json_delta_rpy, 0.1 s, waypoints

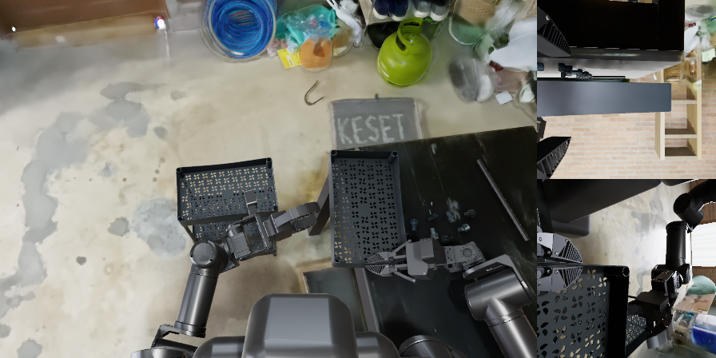R 264 -221 824, 5 84 -54, 100 -6 0, 3. L 416 -109 817, 32 -95 0, 0 0 100, 93. Camera 51 35 1885, 40 0 -92, -3 -100 -1

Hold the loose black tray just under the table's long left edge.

{"right": {"position": {"x": -0.1, "y": 0.0, "z": -0.3}, "rotation": {"roll": 0.0, "pitch": 0.0, "yaw": 0.1}, "grip": 0.00}, "left": {"position": {"x": 11.2, "y": -42.0, "z": 3.6}, "rotation": {"roll": -0.4, "pitch": 0.1, "yaw": -0.1}, "grip": 0.82}}
